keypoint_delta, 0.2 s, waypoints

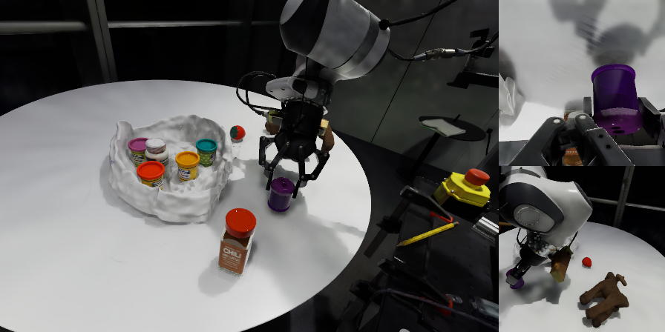R 109 308 359, -17 79 -59, 95 -2 -30, 46. Camera 366, 8 58 81, 99 -14 0

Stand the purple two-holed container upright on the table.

R502499491537494480461496506
